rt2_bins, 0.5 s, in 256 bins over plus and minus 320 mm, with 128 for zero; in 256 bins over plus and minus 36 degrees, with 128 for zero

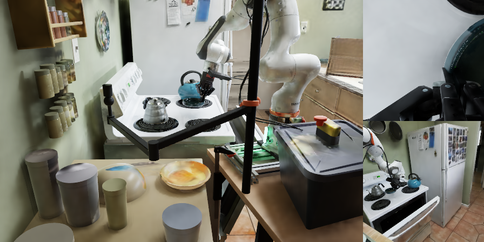R 528 177 91, -9 28 -96, -24 93 29, 7. Camera -999 714 559, 90 -24 -35, -26 -97 0

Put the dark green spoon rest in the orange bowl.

0 124 129 159 128 128 128 255
